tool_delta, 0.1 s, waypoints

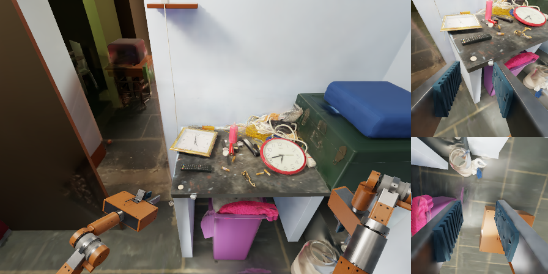R 474 661 335, 18 98 1, 15 -1 -99, 33. L -205 647 476, 40 47 78, 89 0 -46, 33. Base. Camera 836, 0 60 80, 100 0 0

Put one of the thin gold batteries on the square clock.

R500500500500500499501 L500500500501500500499 B520505504
